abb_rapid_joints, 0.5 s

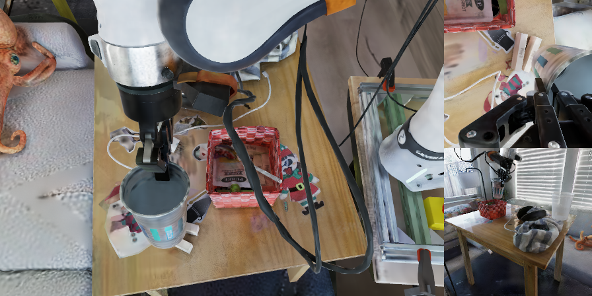R joints -4 2 17 -107 23 113 5, 556 214 173, -1 39 -92, 1 92 39, 8. Camera 452 415 660, 3 -45 -89, -100 -5 -1
MoveAbsJ [-4.4,2.0,17.3,-107.3,22.9,112.8,5.5], vmax, fine, tool0;
g_MoveTo 7.7;

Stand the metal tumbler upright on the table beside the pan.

MoveAbsJ [-6.1,6.2,16.3,-96.2,17.2,104.7,4.7], vmax, fine, tool0;
g_MoveTo 6.9;
